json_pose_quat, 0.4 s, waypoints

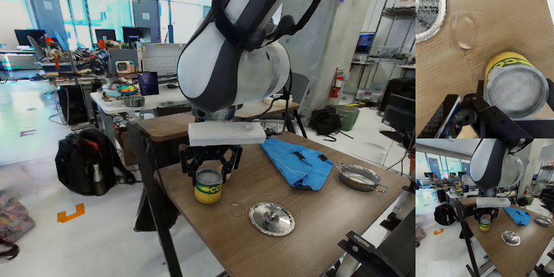R 632 211 46, 0 2 -100, 33 95 2, 64. Camera 275 438 355, 77 -48 -42, -51 -86 3
{"arm": {"position": [0.632, 0.211, 0.046], "rotation": [0.000, 0.165, 0.986, 0.008], "gripper": 0.064}}

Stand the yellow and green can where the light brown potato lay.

{"arm": {"position": [0.635, 0.211, 0.042], "rotation": [-0.003, 0.171, 0.985, 0.000], "gripper": 0.025}}
